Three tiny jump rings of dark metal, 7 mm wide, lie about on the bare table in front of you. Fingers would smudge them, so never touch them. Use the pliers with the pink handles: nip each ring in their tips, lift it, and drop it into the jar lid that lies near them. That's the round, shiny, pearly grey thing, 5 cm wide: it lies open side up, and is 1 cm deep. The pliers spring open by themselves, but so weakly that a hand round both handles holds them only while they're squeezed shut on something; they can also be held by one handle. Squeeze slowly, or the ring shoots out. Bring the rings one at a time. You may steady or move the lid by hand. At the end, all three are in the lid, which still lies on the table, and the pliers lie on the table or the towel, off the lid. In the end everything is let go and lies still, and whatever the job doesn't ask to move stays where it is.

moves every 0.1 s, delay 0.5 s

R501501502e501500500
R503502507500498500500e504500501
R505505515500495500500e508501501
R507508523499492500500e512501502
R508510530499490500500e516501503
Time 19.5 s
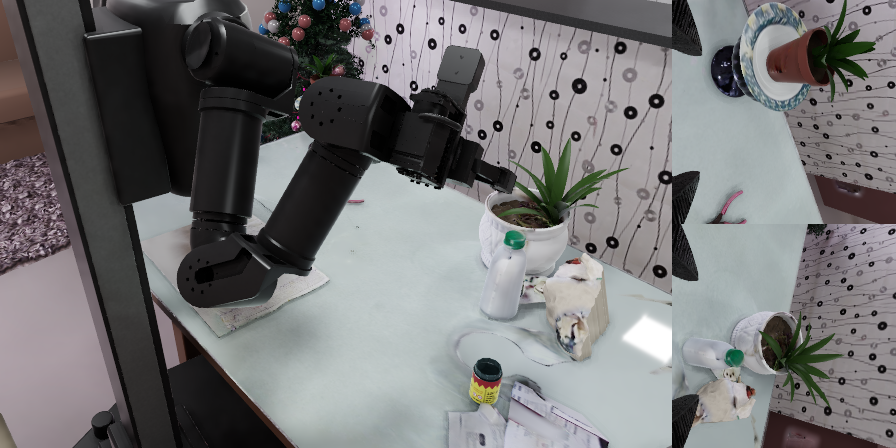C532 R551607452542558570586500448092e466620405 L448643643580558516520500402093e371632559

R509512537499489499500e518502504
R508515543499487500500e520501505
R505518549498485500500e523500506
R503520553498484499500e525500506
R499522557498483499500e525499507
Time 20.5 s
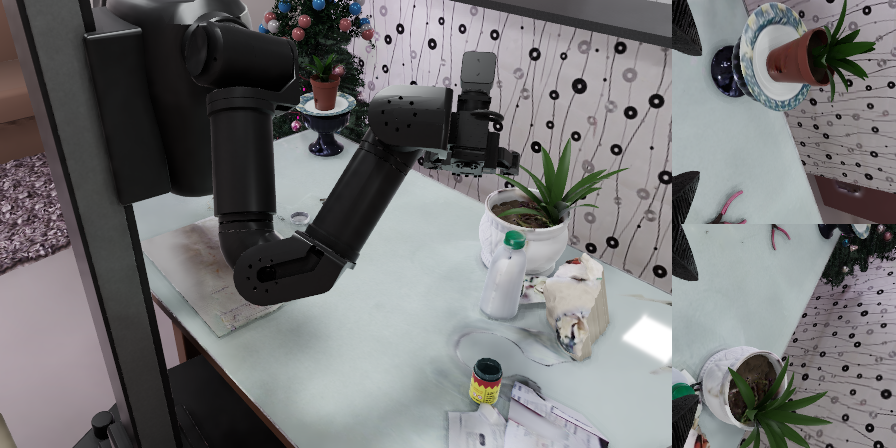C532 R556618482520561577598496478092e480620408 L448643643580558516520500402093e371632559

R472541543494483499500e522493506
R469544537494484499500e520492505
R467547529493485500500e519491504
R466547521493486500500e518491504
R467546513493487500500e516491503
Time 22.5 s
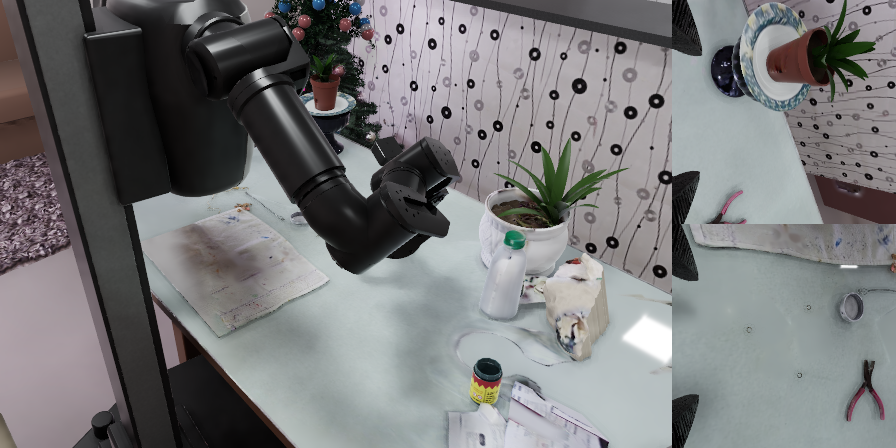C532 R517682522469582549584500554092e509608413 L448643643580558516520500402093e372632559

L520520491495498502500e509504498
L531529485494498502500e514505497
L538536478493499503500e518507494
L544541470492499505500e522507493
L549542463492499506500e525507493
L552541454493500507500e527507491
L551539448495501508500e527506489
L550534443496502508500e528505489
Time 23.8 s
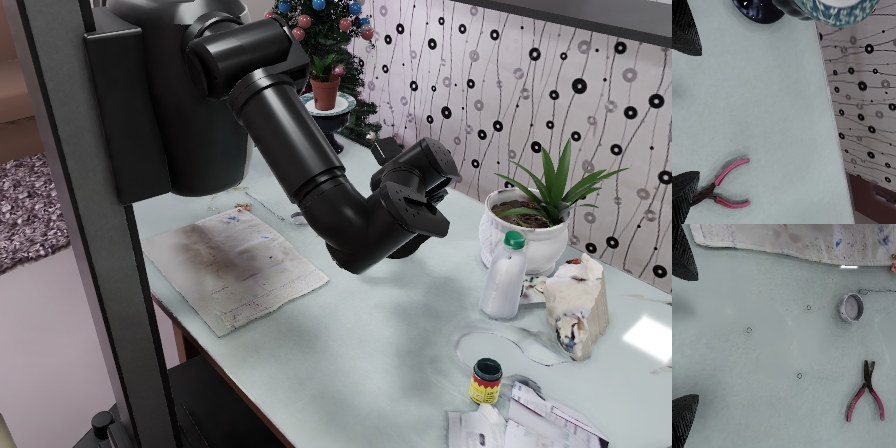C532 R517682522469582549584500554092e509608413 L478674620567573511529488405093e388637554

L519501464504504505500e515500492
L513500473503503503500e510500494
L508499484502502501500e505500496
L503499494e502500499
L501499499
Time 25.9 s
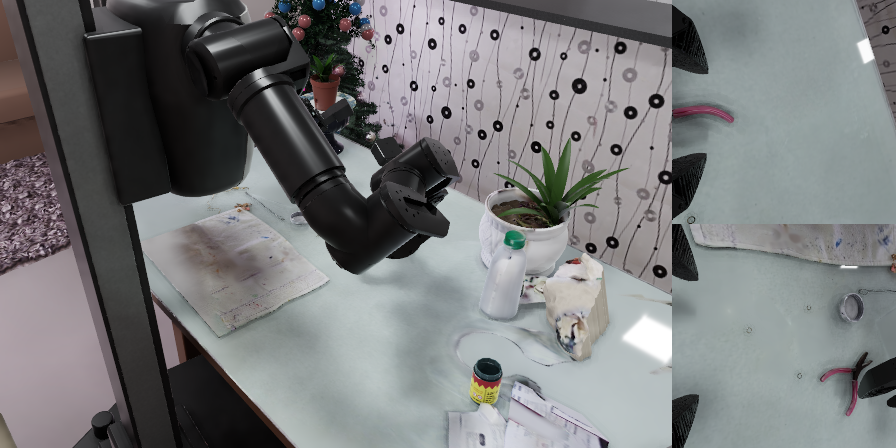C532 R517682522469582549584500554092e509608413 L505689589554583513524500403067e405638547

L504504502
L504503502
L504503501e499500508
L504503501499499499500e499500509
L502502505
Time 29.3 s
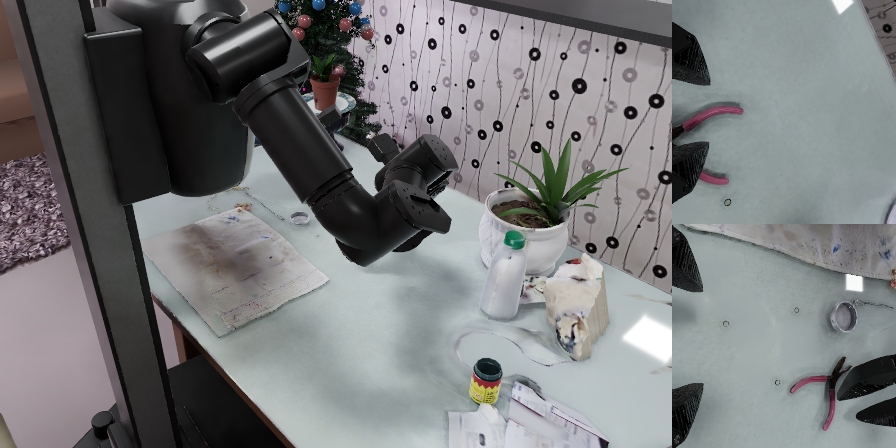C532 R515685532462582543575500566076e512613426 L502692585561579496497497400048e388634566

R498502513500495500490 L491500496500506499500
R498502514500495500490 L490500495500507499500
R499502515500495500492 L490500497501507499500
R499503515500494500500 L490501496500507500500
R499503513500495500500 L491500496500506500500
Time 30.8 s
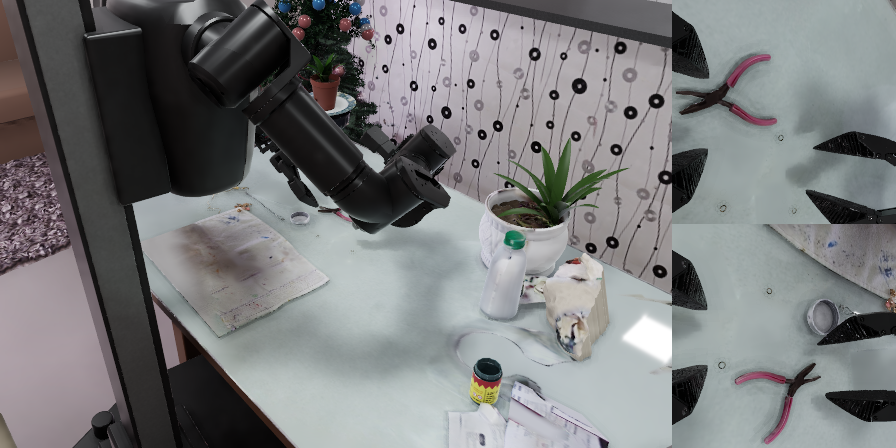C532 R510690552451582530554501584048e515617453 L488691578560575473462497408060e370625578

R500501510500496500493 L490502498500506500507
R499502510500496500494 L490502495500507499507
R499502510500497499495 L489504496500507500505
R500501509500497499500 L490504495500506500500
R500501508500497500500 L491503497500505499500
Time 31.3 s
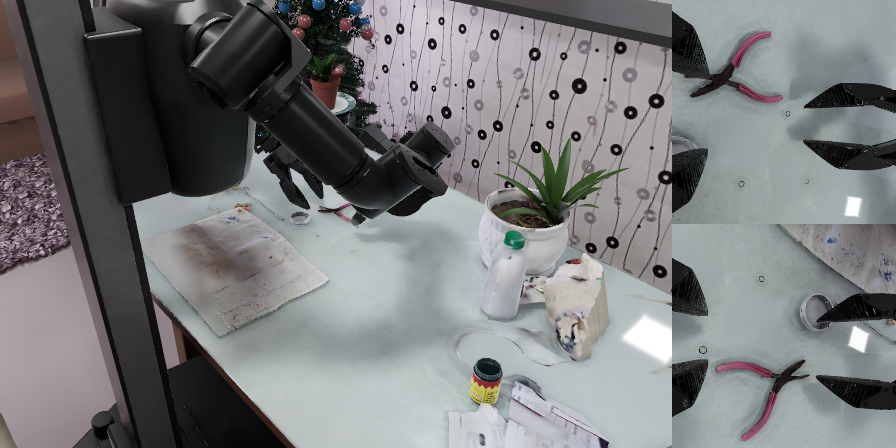C532 R509692559448582526546501589038e515616463 L484691575558574465451498413060e366621581

R500500507499498500495 L491503497500505499500
R500500505499498500500 L492503498500505500500
R500500505 L494502498500504500500
R501500504500499500500 L495502498501504500500
R500500504500498500500 L495502498501504500500
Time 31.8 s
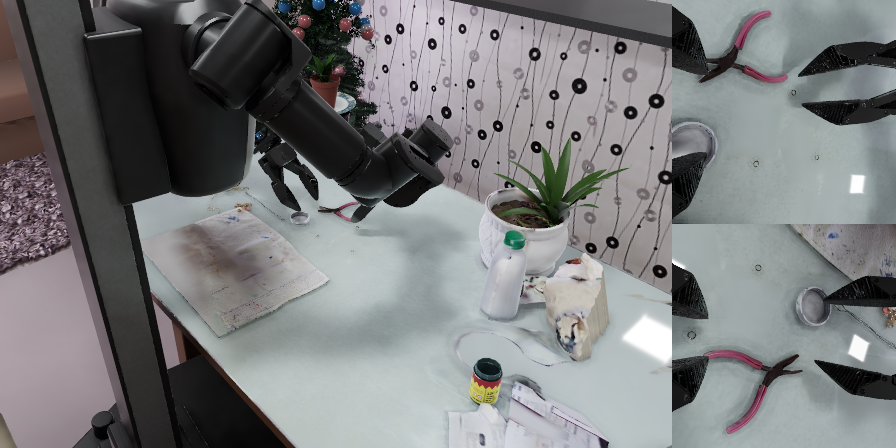C532 R508693563447582523541501591032e515615470 L480692572555572459442498419066e364618584

R500500503e504493506 L495502498500503500500
R500499503e505493505 L496501499500503499500
R502500502 L496501499
R502500502500499499500 L496502499500502500500
R501499503 L497501499
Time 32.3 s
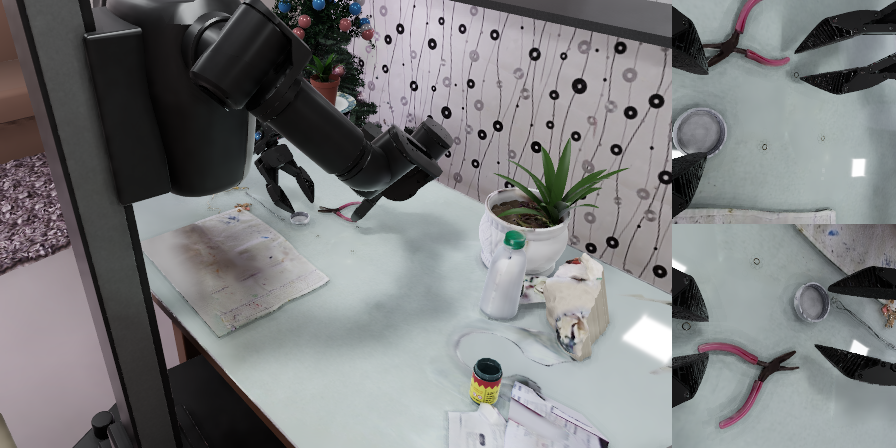C532 R508694565446582521538501593027e514614475 L476693571553572454435499424066e363617585

R501499503 L497501500501502500505
R501500503 L497501499501502500505
R500500503 L497501499
R500499503500499500500 L497502499500502500500
R501499503 L497501499
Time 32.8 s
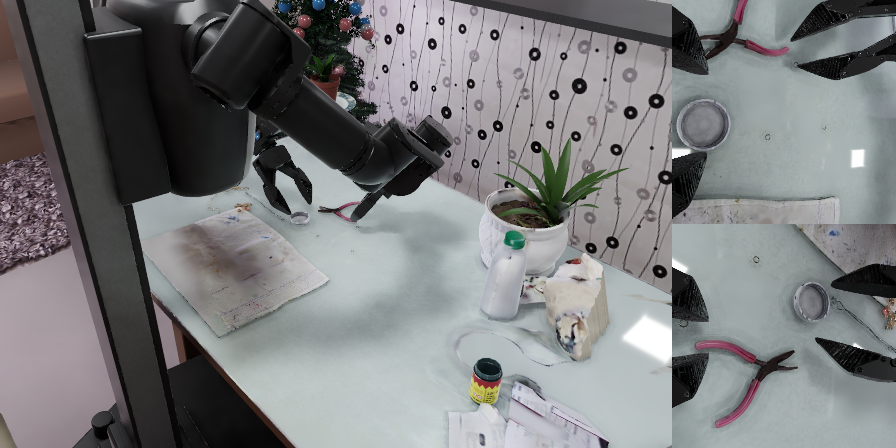C532 R507694566446582520536502593027e515612477 L475693570552571452432499426066e362616586

R501499503 L497501500500502500500
R500499503500499500500 L498501499
R500499503e503493506 L498502499500502500500
R500499502e504493505 L498501499
R502500501499498499500 L498500500501502500500
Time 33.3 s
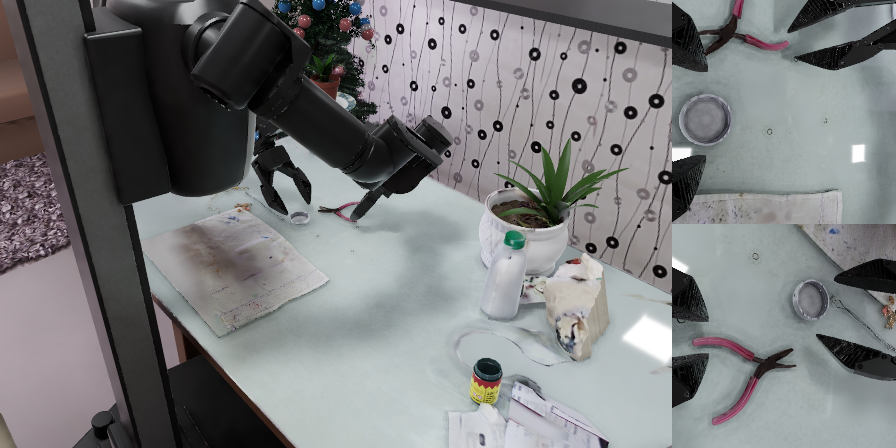C532 R507694567446582520536501593027e515611479 L474693569551571451430500428070e362615586

R502500501 L498500500
R501499502
R500499501
R500498501
hold
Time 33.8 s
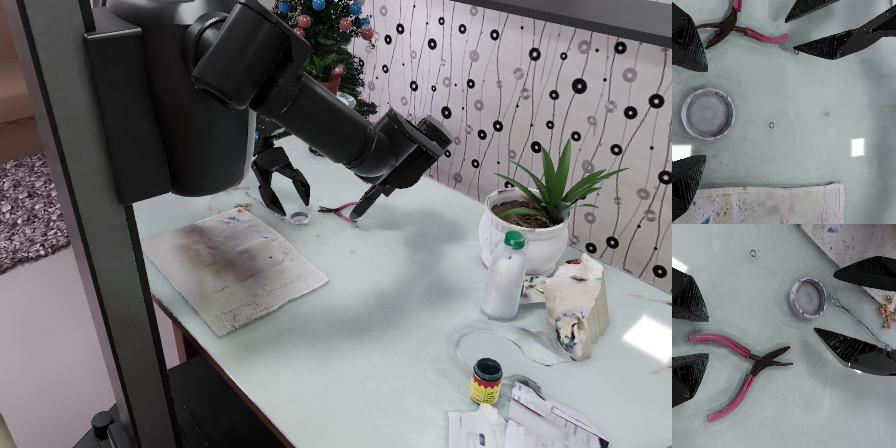C532 R507695568445581519534502594027e515610481 L472694569549570449428500430070e362615587

hold
hold
hold
R499502500 L501502499500503500500
R498503500 L502503498500504500500
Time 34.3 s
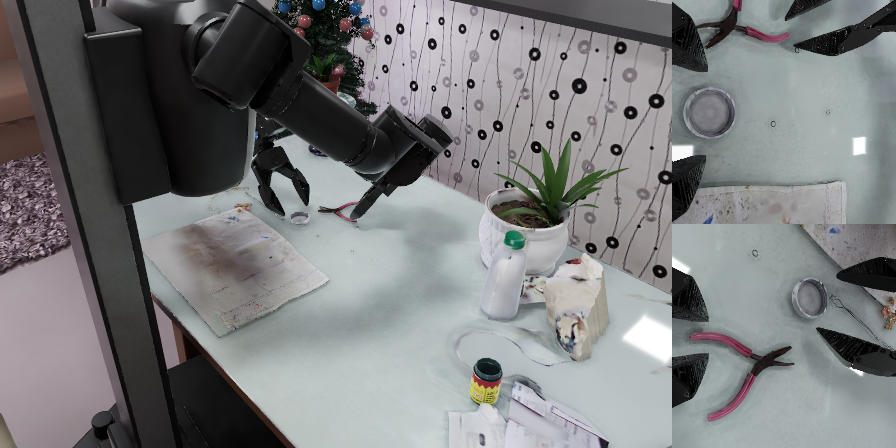C532 R507694568445582518534502594027e515609482 L472694569549571449428500431070e362615587

R499503500 L503502500
R499503500 L503502499500502500500
R498504500501501500500 L503503499500503500500
R498504500 L503503499
R499504498 L503502499500501500500
R500503499 L502502499
R500503499 L503502500
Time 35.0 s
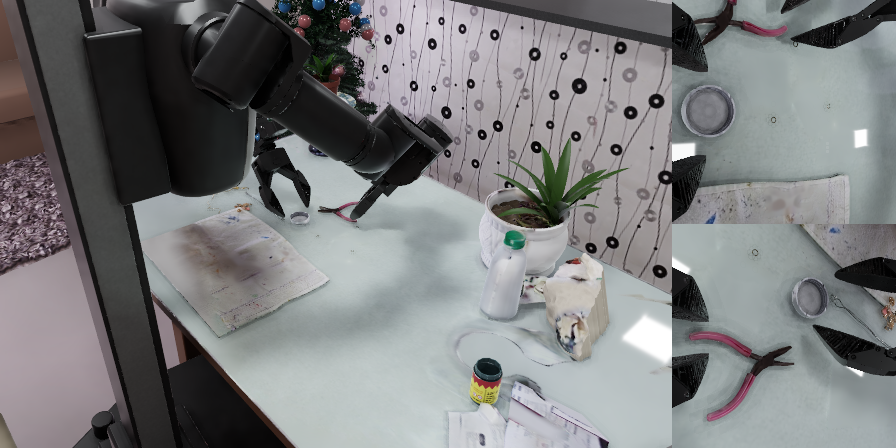C532 R507695568445582518533502594027e515609483 L472695568546571447425500434070e363615588

R499504499 L502503499
R499504500 L502502499
R498503500e503496501 L502501500
R499503500e504496500 L503501500
R502503498 L503502500
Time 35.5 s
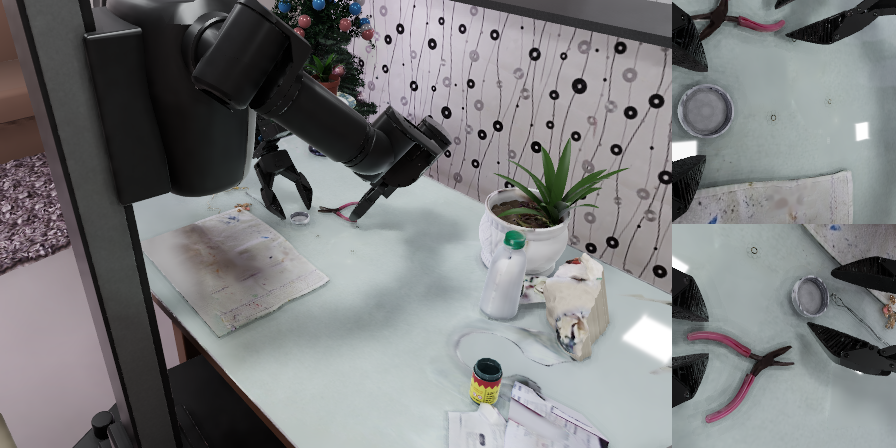C532 R506696568445581519534501594027e515609483 L473696567545571446423500436070e365616588

R501502500 L502502499
R500502501 L502502500
R500502501 L502502500
R499502500 L503502500
R499502500 L503502499
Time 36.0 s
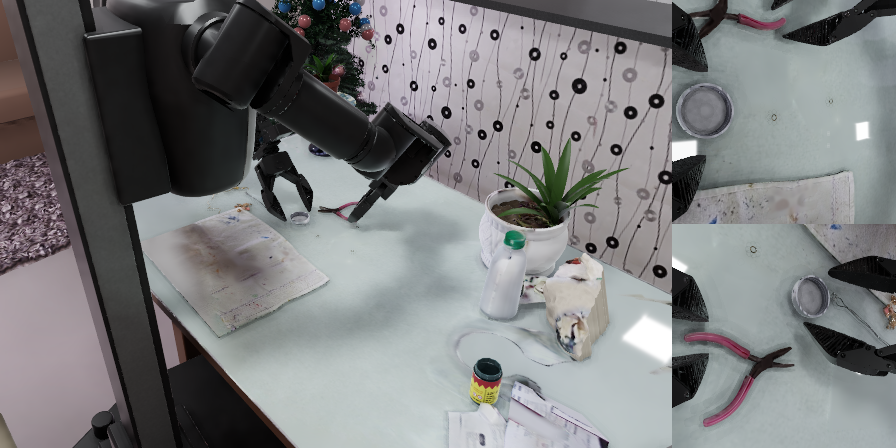C532 R506697568445581519534501594027e515609483 L473697567545571446423500436070e366617588

R499503500 L502502499
R500503500 L502501500
R499502500
R499501500500500499473 L502500501500500499470
R499501500500500499473 L501500501500500500470
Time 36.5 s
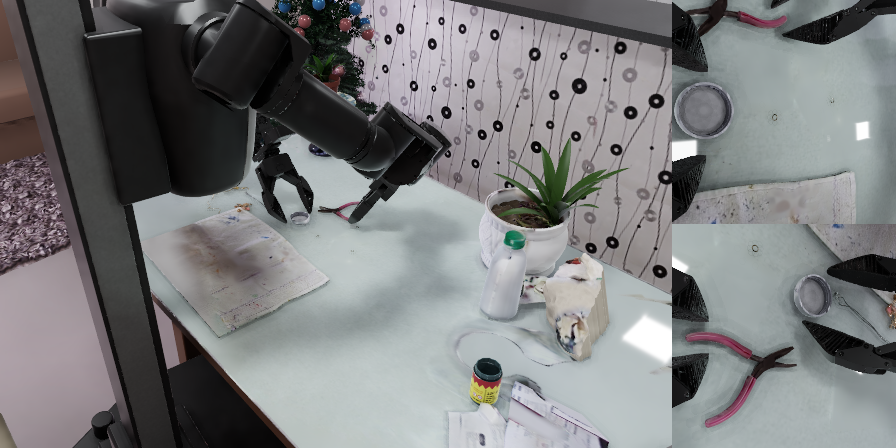C532 R506698568445581519534501594027e515609484 L474698566545571446423500436070e366617587

R500501499500500500482 L501500501500500500476
R500502499500500500493 L501499500500500500491
R500501499499501500493 L501500500500500500493
R500501499499500500493 L500500500500500500493
L500500500500500500493
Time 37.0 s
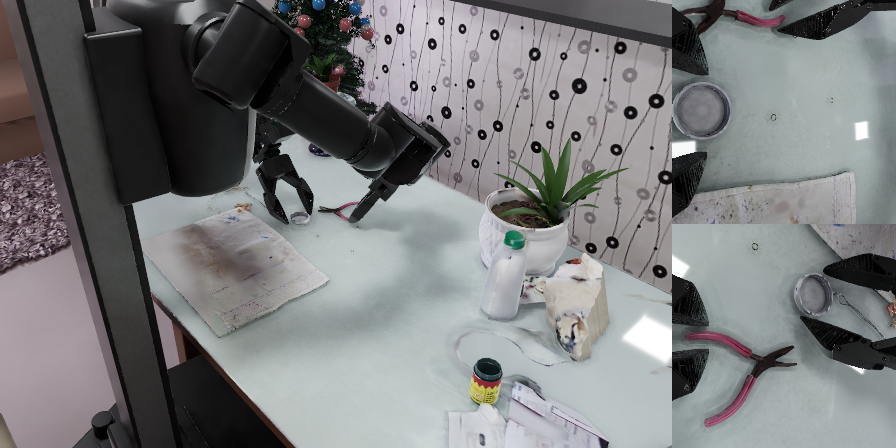C532 R505698569446582519534501594014e515609484 L474698566545571446423500437057e367618587

hold
hold
hold
hold
hold
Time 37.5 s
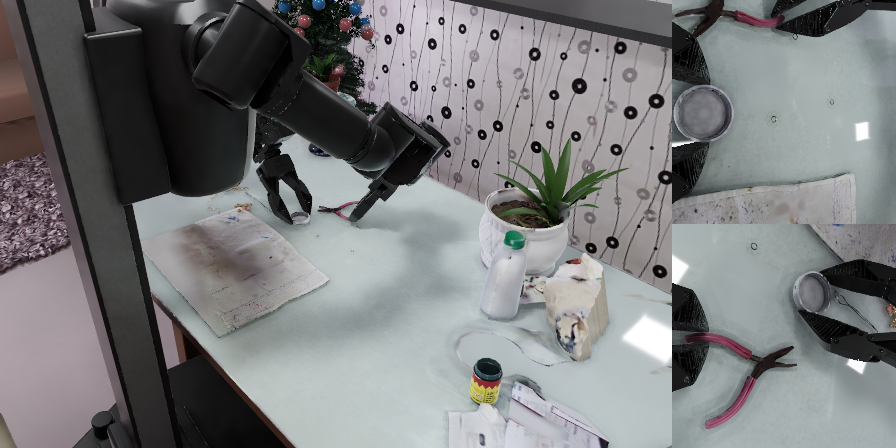C532 R505698569445582519534501594008e515609483 L474698566545571446423500436048e367618587

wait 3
R500495497500502500493
R500490495500503500493
R499490498
R497492498502504500493
R497494493501509500493
R496495487501510501493
R495494493502506501493
R496495493502506501493
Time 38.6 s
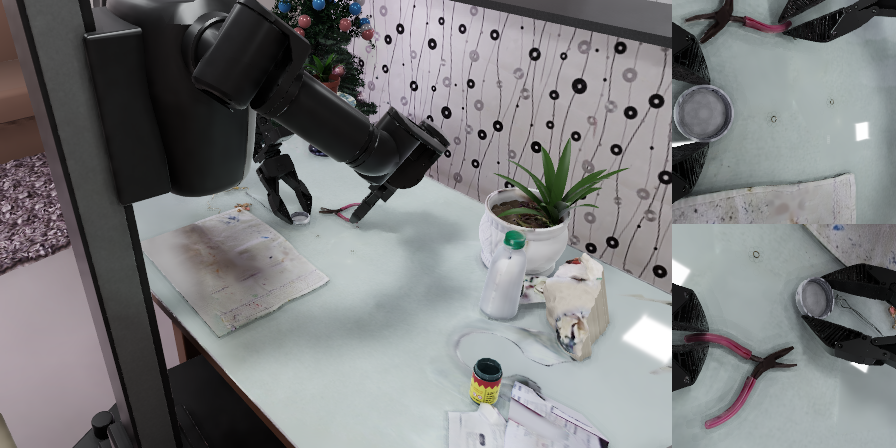C532 R506697566446582519536502593008e517610478 L474698566545571446423500436048e367618587

R497495492502508501493
R496496488502509501493
R496495492502507501493
R496495492501505501493
R497495491501505500493
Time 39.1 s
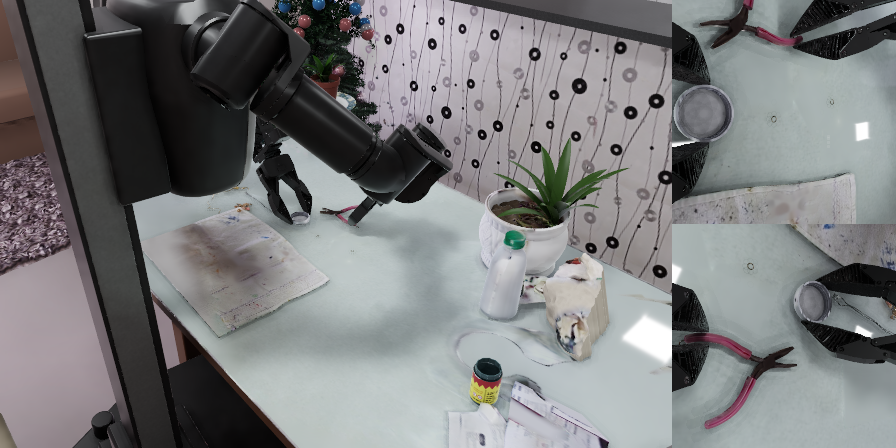C532 R505696562450582526548502587008e519612466 L474698566545571446423500436048e367618587

R497495489501506500493
R496495488501506501493
R497495490502505501493
R497496490502504500493
R497496489501503500493
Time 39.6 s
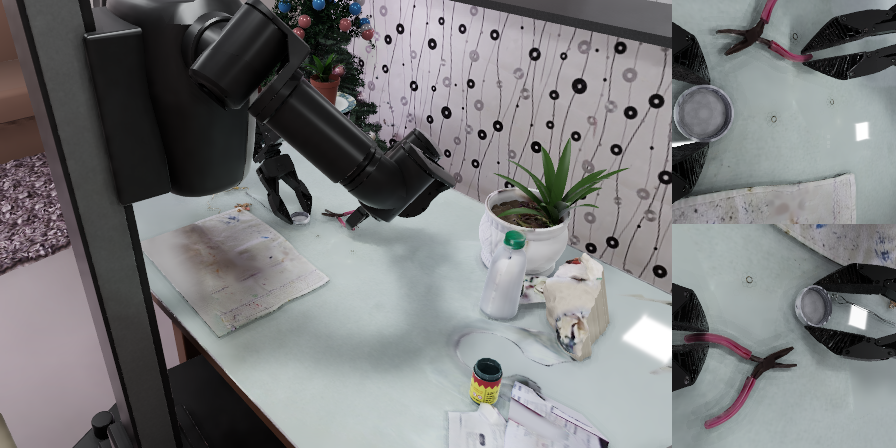C532 R504696556453582533559501580008e519613454 L474698566545571446423500436048e367618587

R496496488501502501493
R498496488501503500493
R498497488501503500493
R497496489501502501493
R498496490501502501493
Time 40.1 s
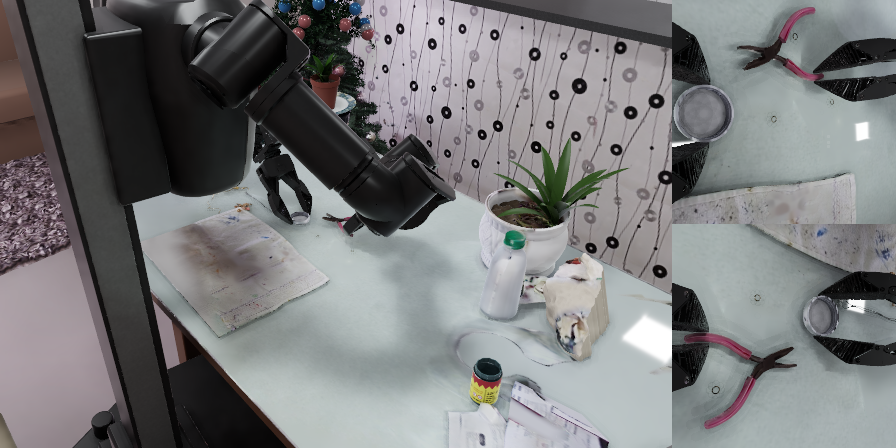C532 R503696549457582538567501575008e519613444 L474698566545571446423500436048e367618587

R498496490501503500493
R498496489501503500493
R497496489501502500493
R498497490501502500493
R498496491501502500493
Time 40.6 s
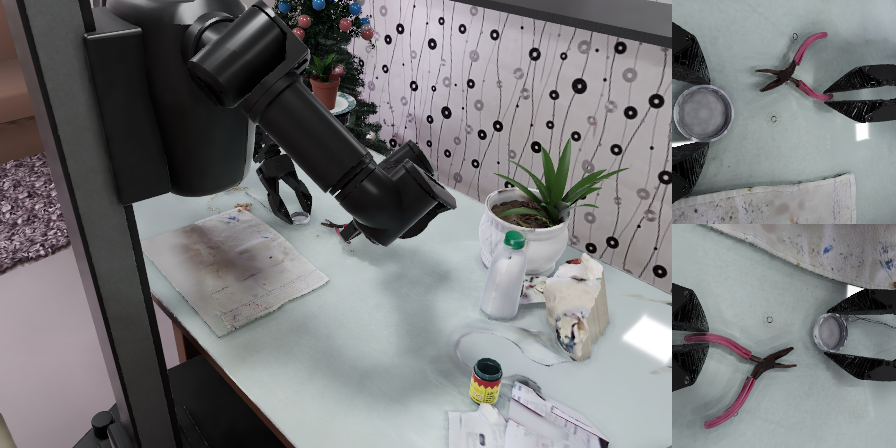C532 R502695541458582540570501572008e518612436 L474698566545571446423500436048e367618587

R498496492501502500493
R498496493501502500493
R499497496
R500497496501501501493
R500496497501502501493
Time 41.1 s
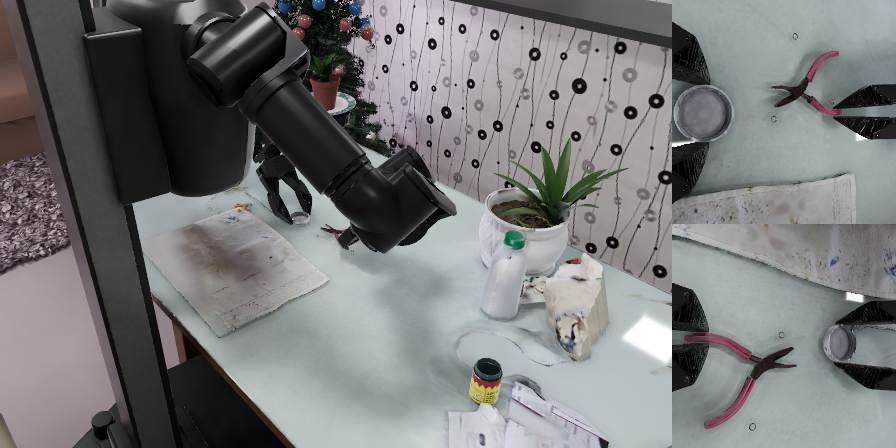C532 R501695535460582542573501569008e517610429 L474698566545571446423500436048e367618587

R499497496
R498496497
R499496497501501500493
R500496499
R500497499
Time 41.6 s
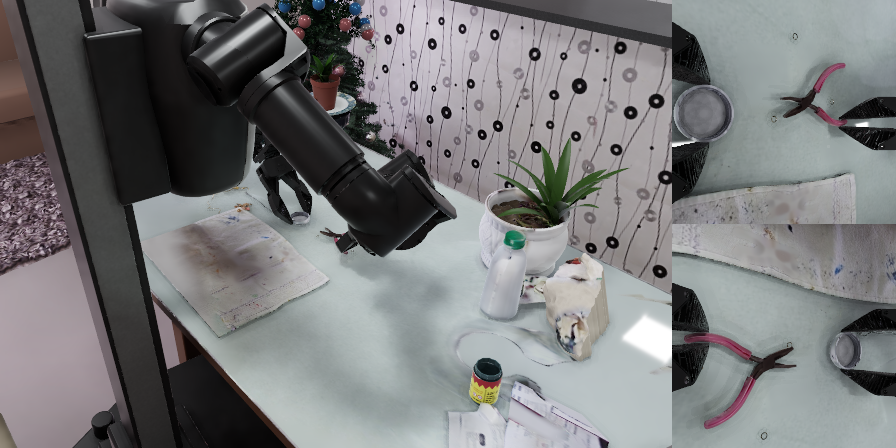C532 R500695530461581543575501567008e516608424 L474698566545571446423500436048e367618587

R500497499501501500493
R500496499
R499496499
R500497500
R499497502501501500493
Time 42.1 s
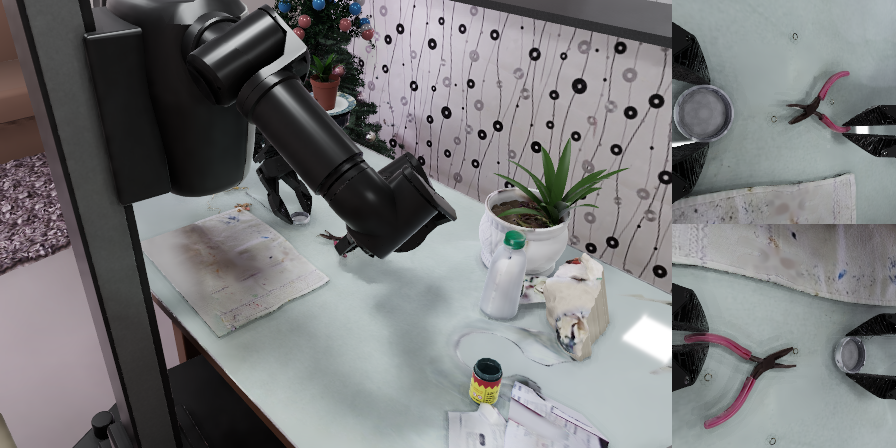C532 R500695528461581543576501566008e515607422 L474698566545571446423500436048e367618587

R499497504
R498498504
R499498504
R498499504
R498499504
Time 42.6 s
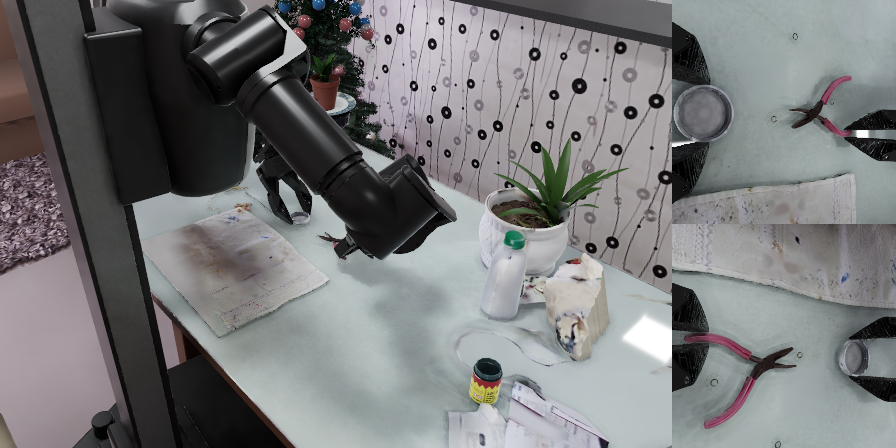C532 R499696526462582544576501565008e515606420 L474698566545571446423500436048e367618587

R497499503
R497500503
R497500503
R497500503
R499499502
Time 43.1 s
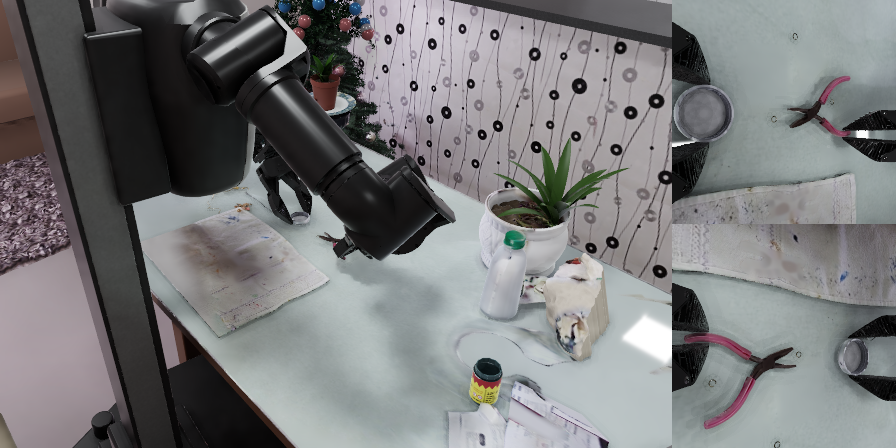C532 R499696526462581544577501564008e515607420 L474698566545571446423500436048e367618587

R499498502
R499498503
R499498503
R499498502
R500498501
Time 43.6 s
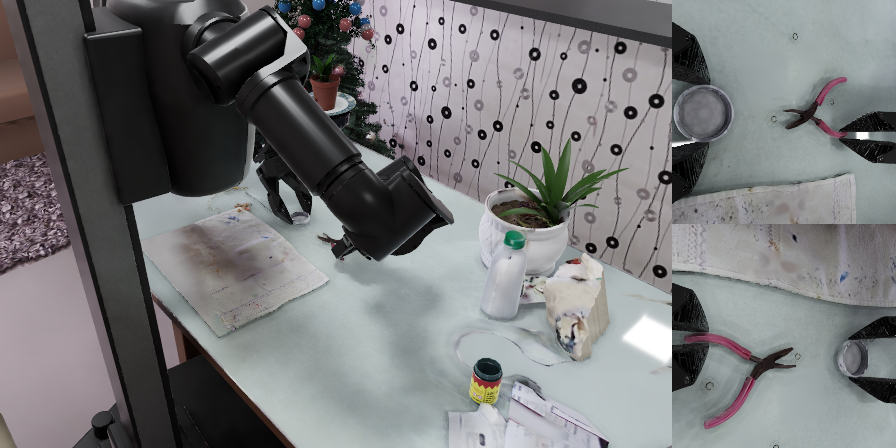C532 R498697527462581544577501564008e515607420 L474698566545571446423500436048e367618587

hold
hold
hold
R500500502
R499500503
R498501503
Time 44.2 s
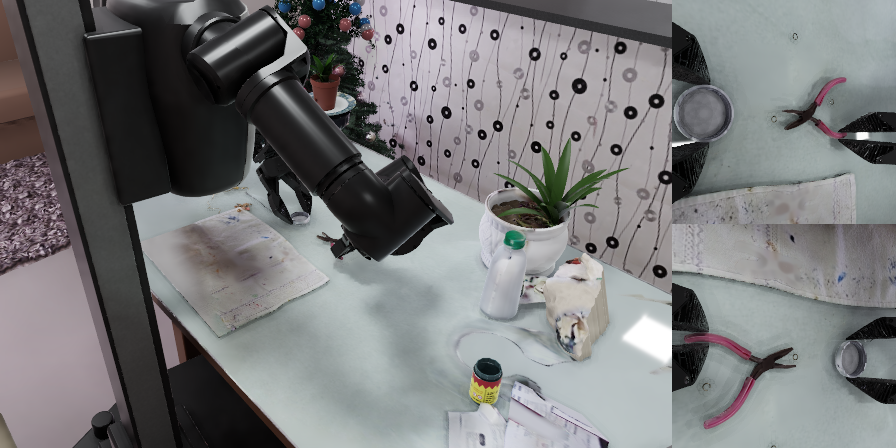C532 R498696527462581544577501564008e514607421 L474698566545571446423500436048e367618587

R498501502
R498502502
R498502502501499500493
R499501502
R499502501
R498502501
R498503501
R499503501
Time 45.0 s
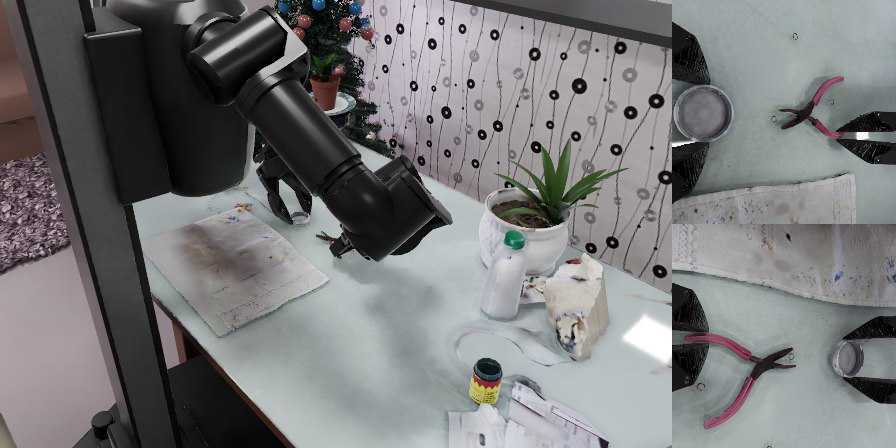C532 R497696528462581545576500564008e514608421 L474698566545571446423500436048e367618587

R499503501
R499503500
R499503500
R499503500
R499503500
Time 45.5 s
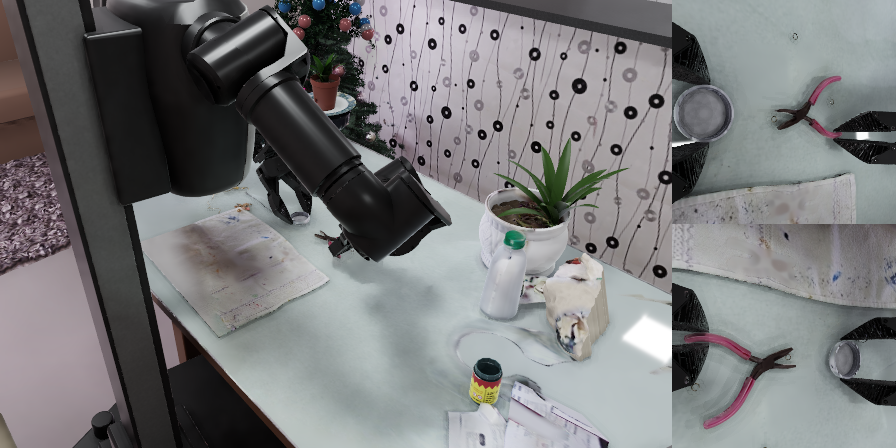C532 R496697529462580545576500565008e514608422 L474698566545571446423500436048e367618587

R499502500
hold
hold
hold
hold
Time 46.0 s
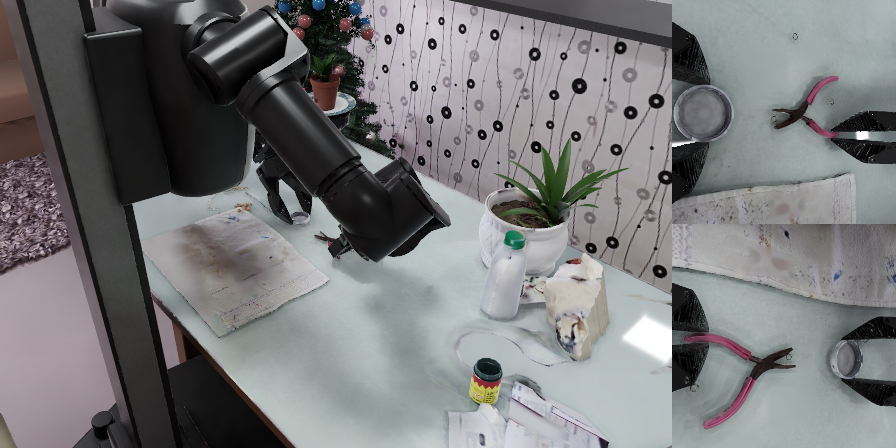C532 R496698529462581545576500565008e514609422 L474698566545571446423500436048e367618587

hold
hold
R500501499500500501514
R500501499500500501511
R500500499499500500509
hold
R499499501
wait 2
R502495502500499500515
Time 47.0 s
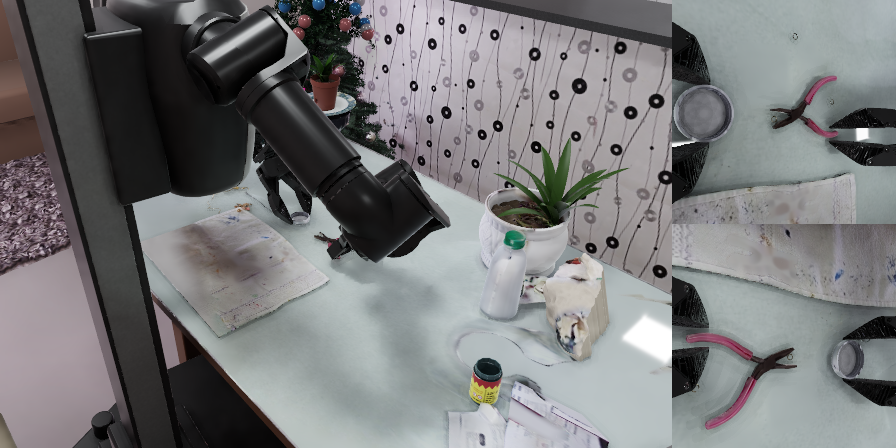C532 R496698529462581545576500565017e514609422 L474698566545571446423500436048e367618587

R502490504500498500515
R504489507500497499530
R505490509500496499523
R506495511500495499535
R507500511500495499526
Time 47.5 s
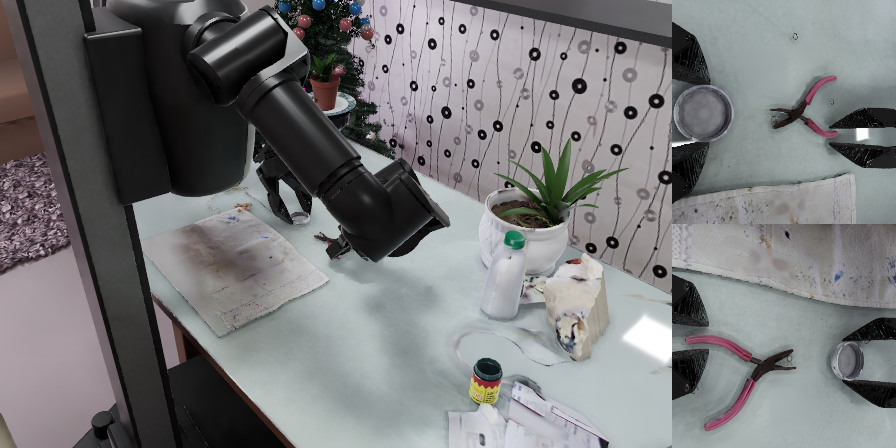C532 R496698529461581545576501565020e514609423 L474698566545571446423500436048e367618587

R505501508500497499517
R504502507499497500525
R503503507499496500520
R504504509500497499514
R503503507500498499506
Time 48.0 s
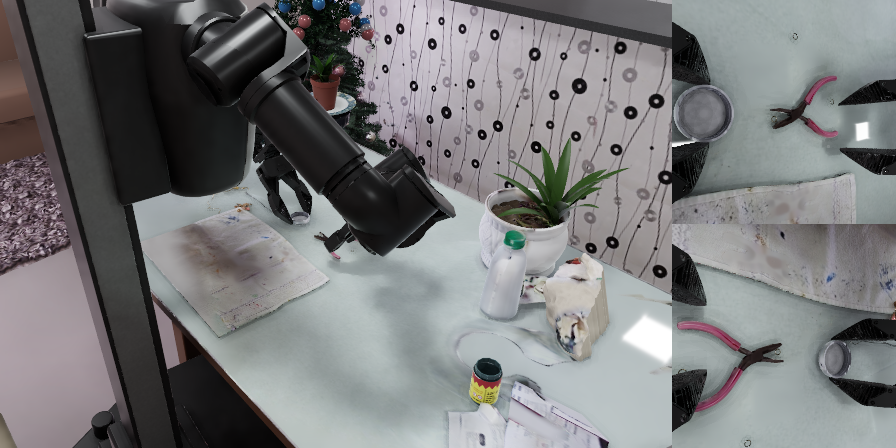C532 R497694533459581541571500570061e516609427 L474698566545571446423500436048e367618587

R501504505
R501505504500498500500
R501506503
R502505502
R501503501
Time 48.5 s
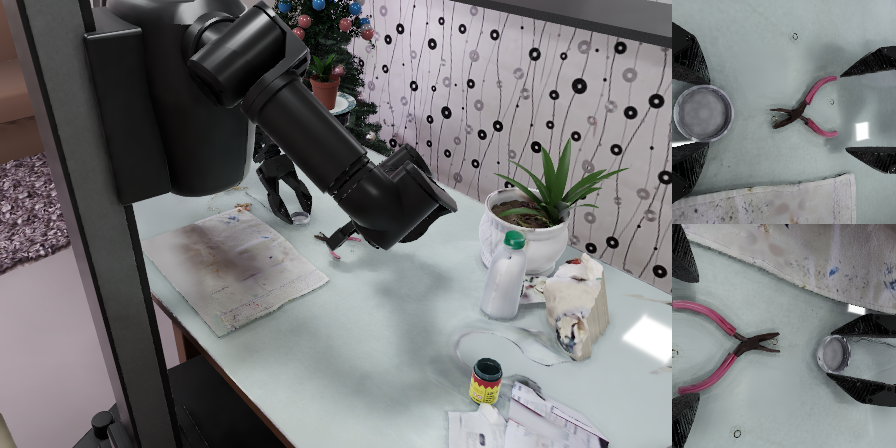C532 R499695537457582538567500575091e518611432 L474698566545571446423500436048e367618587

R500503501
R500504501
R500504500
R500504500
R500504500
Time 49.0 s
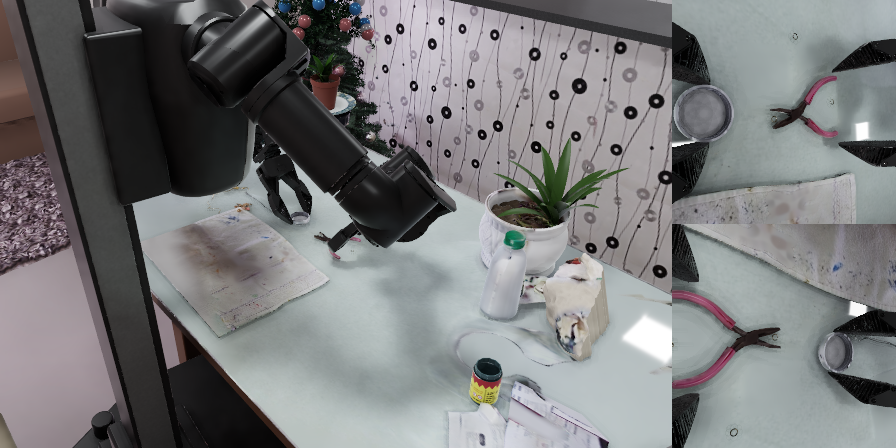C532 R500697539456582537565500576091e518612435 L474698566545571446423500436048e367618587

R500504500
R500504500
R499503499
R499503499
R499504499
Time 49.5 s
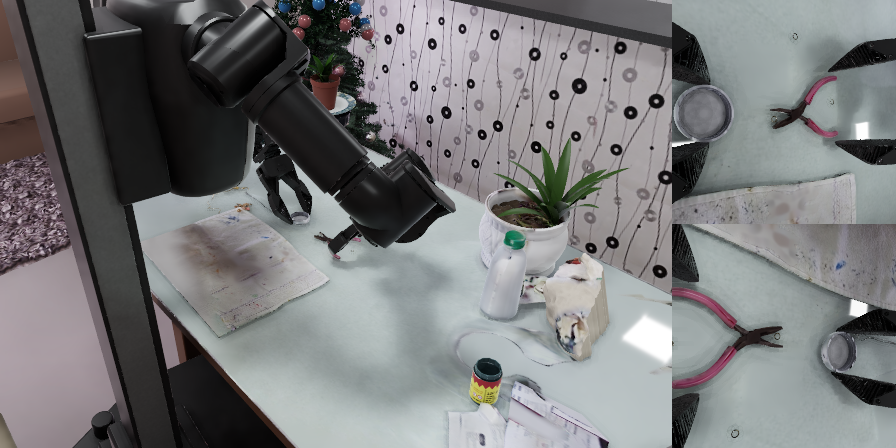C532 R500699539456582537565500576091e517612436 L474698566545571446423500436048e367618587

R499504499
R499504500
R499504500
R499504500
R499503499
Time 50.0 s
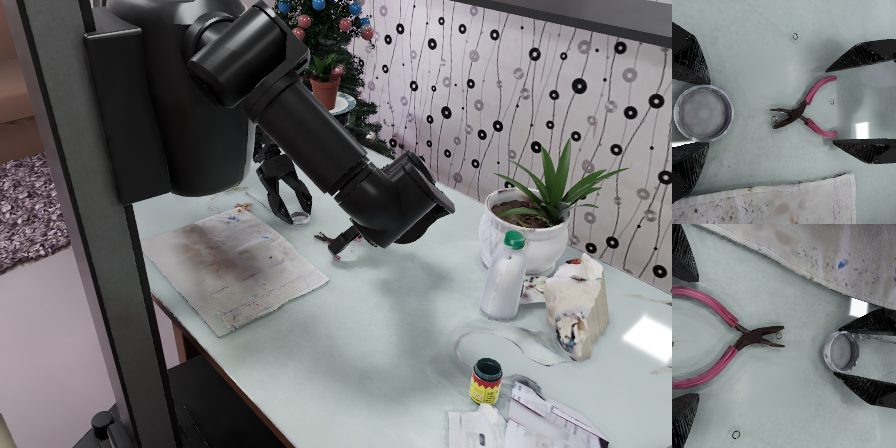C532 R500700539456582537565500576091e517612436 L474698566545571446423500436048e367618587

R499503499
R500503499
R499503499
R499502500
hold
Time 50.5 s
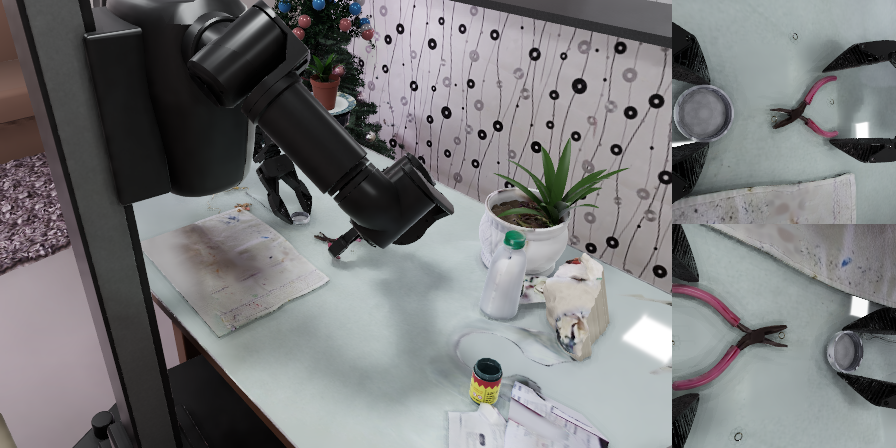C532 R500701539456582537565500576091e517613437 L474698566545571446423500436048e367618587

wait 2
R500499499500499500495
R501498499500499500495
R502497498500500500495
R503497498500500499492
R503497499500500500492
R503497500500500500492
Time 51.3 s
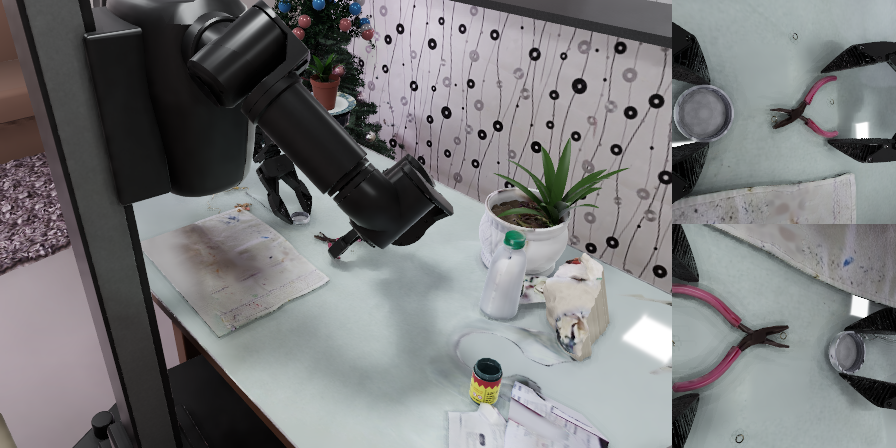C532 R500702539456582537565500576091e517613437 L474698566545571446423500436048e367618587

R504497499500501500492
R504497499500501499492
R504498500500501499492
R503498501500500500492
R503499500500500500492
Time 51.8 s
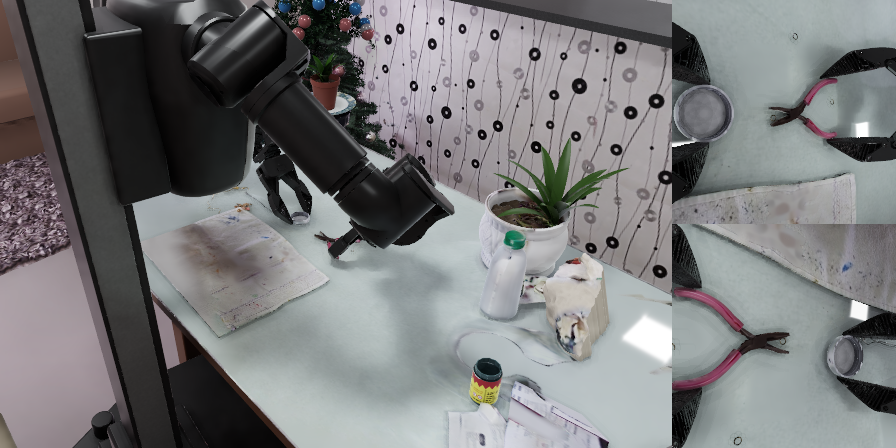C532 R499701538456582537564500577081e517613436 L474698566545571446423500436048e367618587

R503500500500501500492
R503500500500501500493
R503500500500500499494
R502500500500500500495
R501500500500500500506
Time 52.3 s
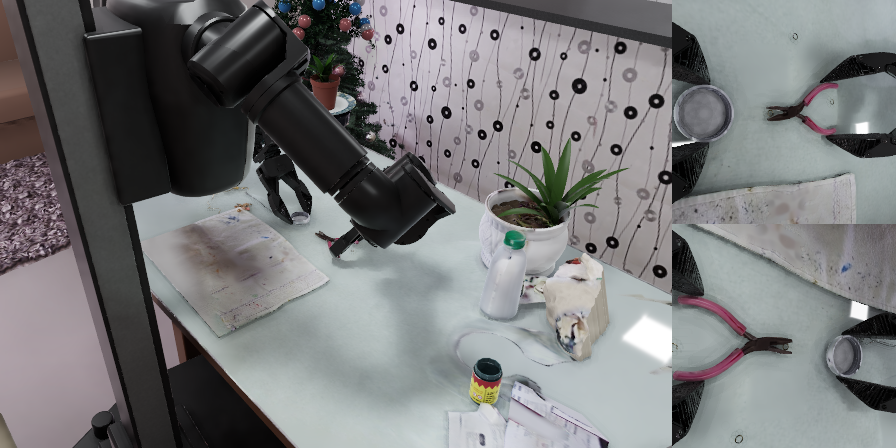C532 R500700538456582537564500577071e517612436 L474698566545571446423500436048e367618587

hold
hold
hold
hold
hold
